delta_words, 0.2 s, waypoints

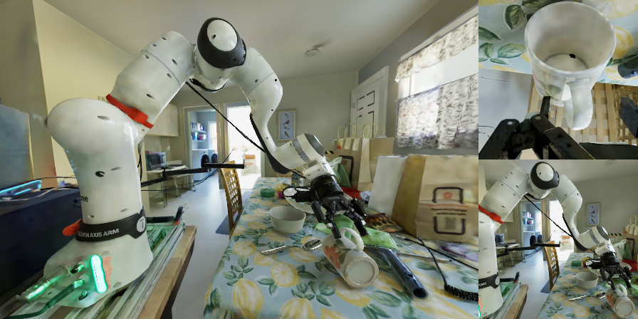R 294 249 394, 6 70 -71, 100 -1 7, 72. Camera 347, 0 9 100, 100 3 0

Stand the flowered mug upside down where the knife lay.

R left 4 up 12 near 22 tipaway 24 tipleft 2 open 15
